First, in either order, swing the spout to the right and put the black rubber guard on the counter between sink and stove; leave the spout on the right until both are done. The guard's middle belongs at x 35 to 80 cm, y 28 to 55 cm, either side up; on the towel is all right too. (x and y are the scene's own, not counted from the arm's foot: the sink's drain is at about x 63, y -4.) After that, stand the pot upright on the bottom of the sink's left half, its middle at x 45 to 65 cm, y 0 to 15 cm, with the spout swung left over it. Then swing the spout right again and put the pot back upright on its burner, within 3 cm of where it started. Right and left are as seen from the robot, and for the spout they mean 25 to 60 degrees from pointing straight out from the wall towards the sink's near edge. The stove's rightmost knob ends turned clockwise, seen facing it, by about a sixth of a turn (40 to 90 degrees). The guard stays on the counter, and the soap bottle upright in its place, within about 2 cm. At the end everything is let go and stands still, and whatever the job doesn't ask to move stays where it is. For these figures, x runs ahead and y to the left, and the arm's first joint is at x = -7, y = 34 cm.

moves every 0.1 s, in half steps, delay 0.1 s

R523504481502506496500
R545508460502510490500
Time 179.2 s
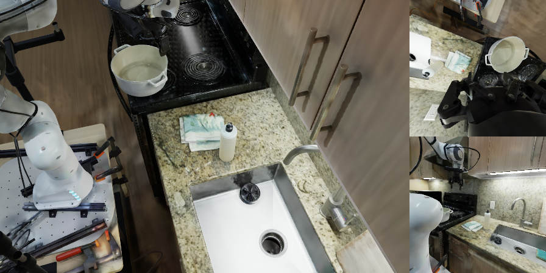C553 R458691488497599513443488581088e365625405

R545508460500510492500
R554508449500512489500
R560508441500514486500
R568508432500516483500
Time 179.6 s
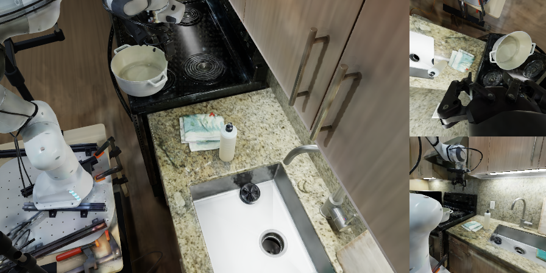C553 R465693484501599514447489584088e365625405

R551506443500512486500
R552506442500512486500
R555504439500514483500
R565506432499516482500
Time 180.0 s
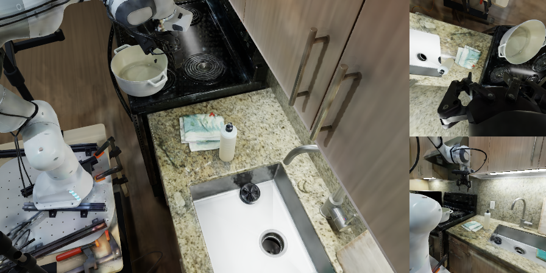C553 R474694476508599514453491588088e365625405

R550504442500512486500
R551506443500514486500
R555506439499514484500
R565508432499516482500
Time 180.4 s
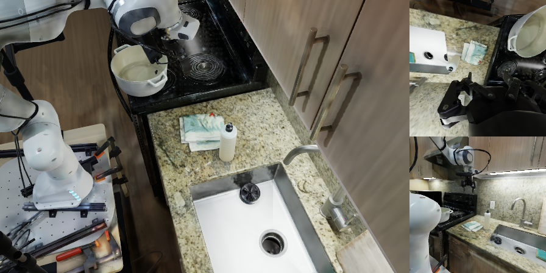C553 R483696468516598514459493591088e365625405

R551506443499514487500
R554506443499514487500
R558506442500516486500
R571510435500518483500
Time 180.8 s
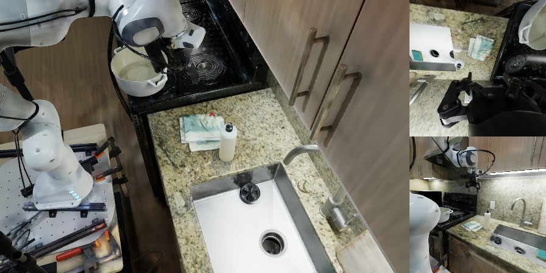C553 R490697461522597513464495593088e365625405

R555510448499516487500
R559512446499516487500
R564512445499518487500
R572512437500520486500
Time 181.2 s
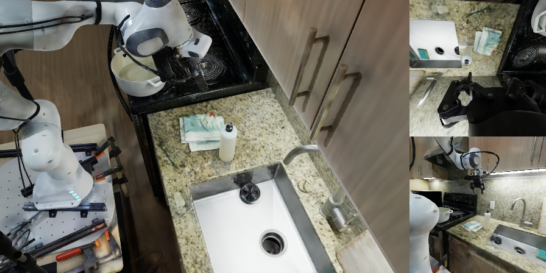C553 R500698452531594512471497596088e367624405

R558510448500516489500
R559510446500516489500
R564510445499516487500
R572510437499518484500
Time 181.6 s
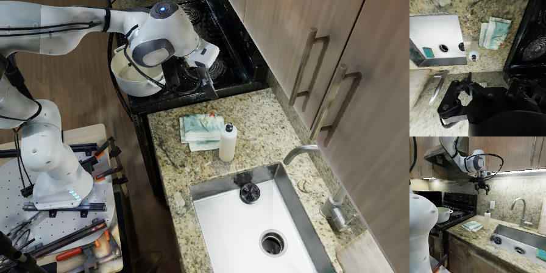C553 R509699444537592511478498598088e370624406

R559510449499516487500
R561510448500516489500
R566510445500516486500
R575508437500518486500
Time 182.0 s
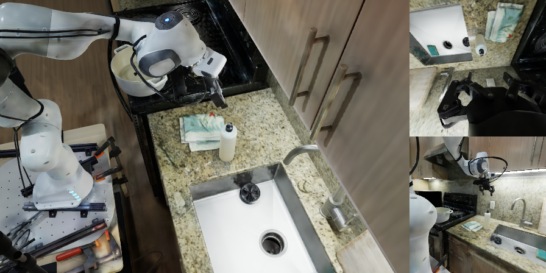C553 R518701437543590508485498599088e374624407

R561508448500516489500
R565508447500516489500
R572504445499518487500
R582502438499518484500
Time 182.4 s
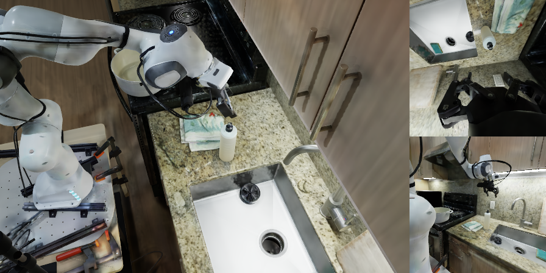C553 R525703429549587505493498600088e379624407

R569502451500516489500
R572504448500516489500
R576504444500516486500
R585502436499518484500
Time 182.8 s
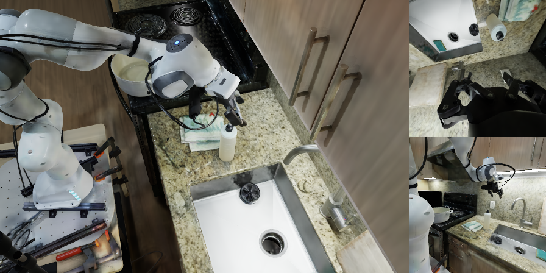C553 R534705421555584502500498600088e385625407

R569502451500514489500
R571504449500516489500
R576502447502516487500
R581502443500518486500
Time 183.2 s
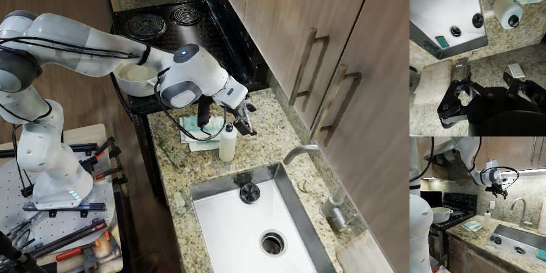C553 R542706414560580498507497600088e392626407

R582504438500516486500
R582504441500516486500
R579504444500516486500
R563500459499512490500
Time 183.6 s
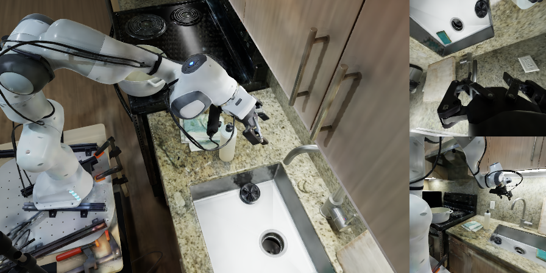C553 R550707406564577495514495599088e398628407

R559500463499512490500
R553496466500510492500
R552496467502510490500
R545496471500508492500
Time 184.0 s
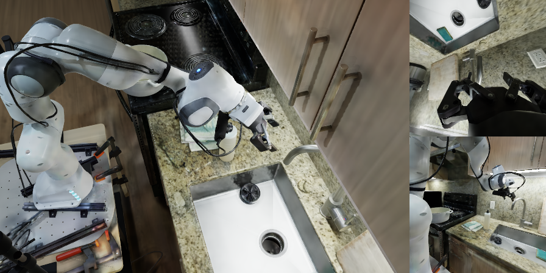C553 R558708400567574491519494598088e405630407

R542496474499508493500
R536496477499506493500
R536494480499506493500
R534494481499506493500
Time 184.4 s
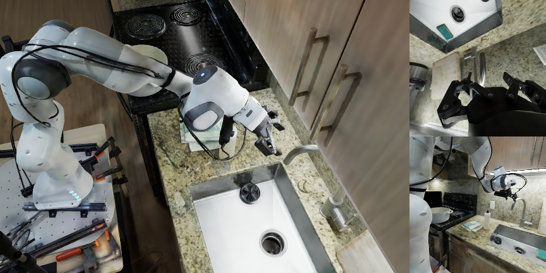C553 R561709397568572489522494597088e408632407

R533496482500506494500
R532496484500504494500
R529494487500504494500
R526494489
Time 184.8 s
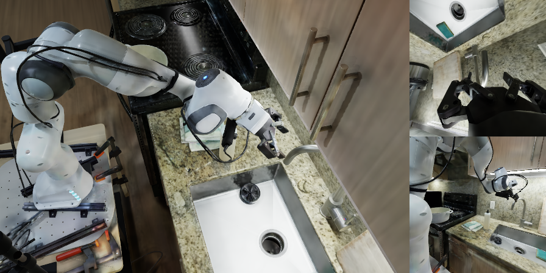C553 R564709395569571488524493597088e410633407

R520494492
R519492493
R516492496
R516492496
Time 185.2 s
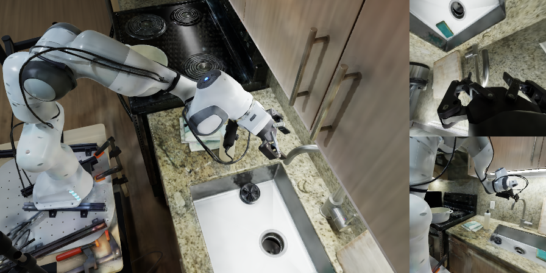C553 R565709394570571488525493597088e411633407

R513494496
R510498499
R506500500
hold
